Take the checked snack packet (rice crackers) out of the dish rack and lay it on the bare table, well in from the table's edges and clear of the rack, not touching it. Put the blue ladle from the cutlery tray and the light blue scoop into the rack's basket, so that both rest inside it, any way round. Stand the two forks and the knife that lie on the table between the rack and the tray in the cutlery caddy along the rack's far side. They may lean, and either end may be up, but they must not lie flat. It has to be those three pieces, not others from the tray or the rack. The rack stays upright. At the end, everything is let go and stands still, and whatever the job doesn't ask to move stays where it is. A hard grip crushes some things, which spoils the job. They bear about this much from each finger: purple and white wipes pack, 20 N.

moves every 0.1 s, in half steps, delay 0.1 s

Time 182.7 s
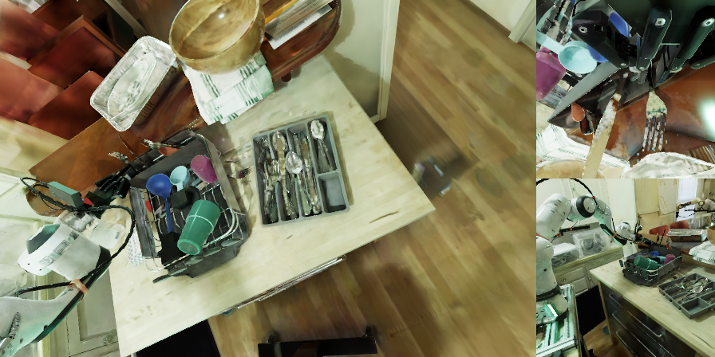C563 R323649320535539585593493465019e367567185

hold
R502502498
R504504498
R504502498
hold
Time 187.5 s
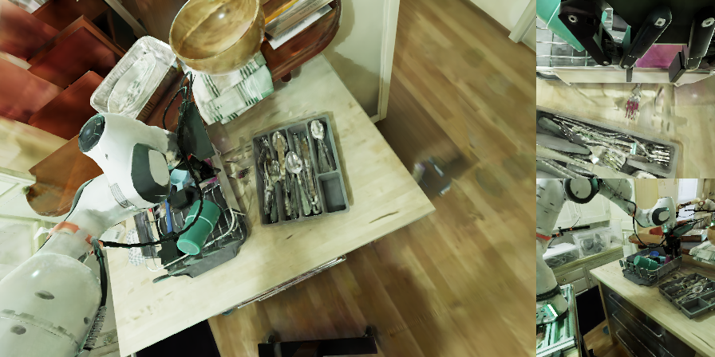C563 R401652316506598518535514407046e415549193

R526552527480512533500
R524558529480512535500
R516560527480512535500
R511558525480512535500
R501540526488506529500
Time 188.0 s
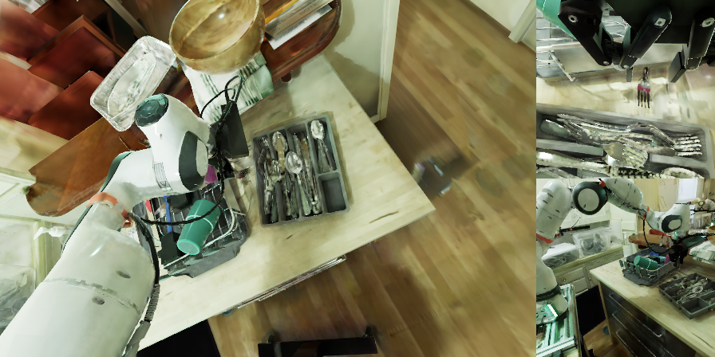C563 R410663316493600506521507403046e422558199

R493536524489504527500
R483532521491502525500
R481530517491502525500
R481528517491502523500
R485524515491502523500
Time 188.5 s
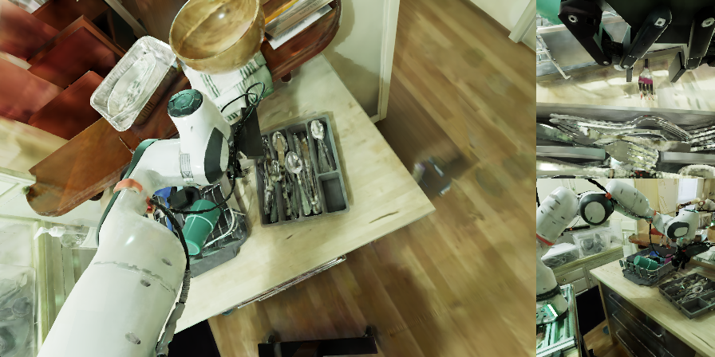C563 R411670318485599501515503401046e425567203

R487520515493502522500
R487518515493502520500
R487518513493502520500
R487516513495502520500
R487512513497500518500
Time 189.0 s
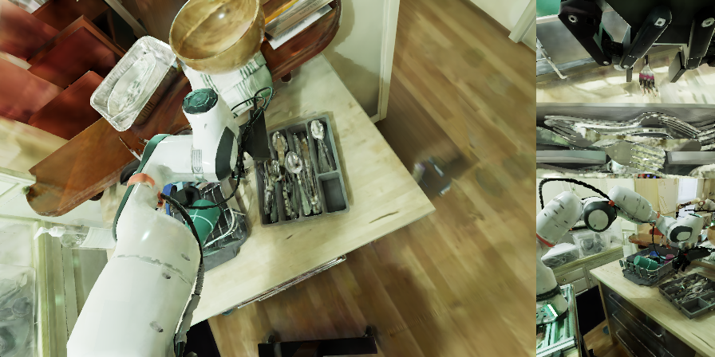C563 R411674318480598498512500401046e426572205

R487506511497500516500
R486500509497498514500
R484498509497498514500
R486496509499498514500
R486498509499498514500
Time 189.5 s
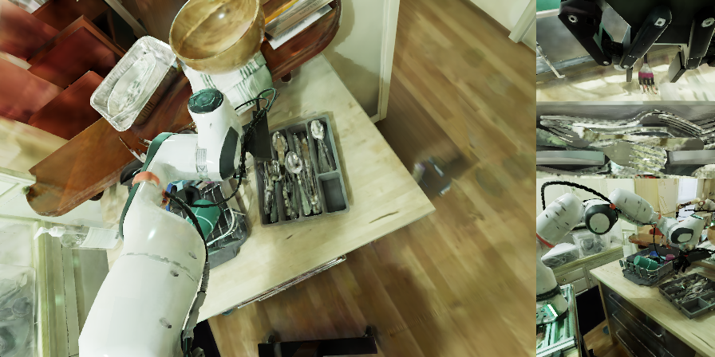C563 R411675319478597497511499401046e427575206

R493498510501498512500
R499496512500498508500
R501494512
R500492508
R498494504
